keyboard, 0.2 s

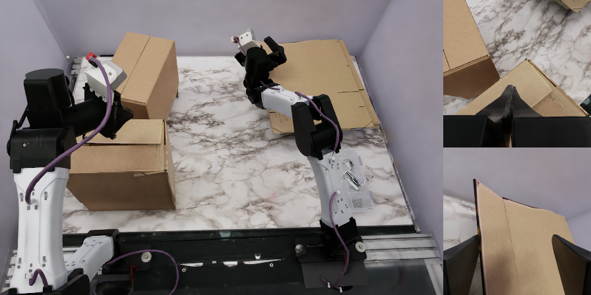R 193 784 838, 25 8 96, 72 -69 -13, 88. L -189 588 430, 55 42 72, 79 0 -61, 0. Camera 933, 3 86 51, 100 -4 0

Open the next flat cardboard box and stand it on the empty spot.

R> d5 r7 s2 i2 e2 j1
